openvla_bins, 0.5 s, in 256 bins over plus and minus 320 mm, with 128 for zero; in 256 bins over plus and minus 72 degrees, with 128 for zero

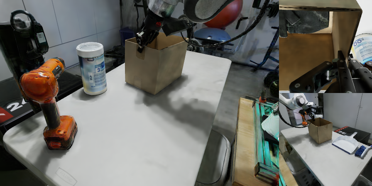R 6 -186 694, -38 61 70, -62 40 -68, 5. Camera 434, 3 -83 -56

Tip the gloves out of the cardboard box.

153 96 114 95 109 144 0
